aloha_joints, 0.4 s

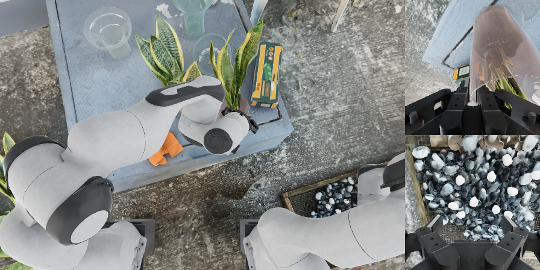R joints -59 41 -8 -138 37 171 -73, 114 -670 181, -3 10 -99, -96 -28 0, 85. L joints -1 17 -41 -128 81 168 55, 432 -185 481, 48 -34 -81, 57 82 -1, 8. Camera 113 -47 1406, 26 2 -96, 0 -100 -2
[-0.024, 0.297, -0.719, -2.235, 1.412, 2.925, 0.968, 0.09, -1.031, 0.716, -0.132, -2.403, 0.646, 2.977, -1.274, 1.00]

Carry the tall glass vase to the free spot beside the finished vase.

[-0.018, 0.298, -0.725, -2.239, 1.385, 2.920, 0.995, 0.26, -1.031, 0.716, -0.132, -2.403, 0.646, 2.977, -1.274, 1.00]
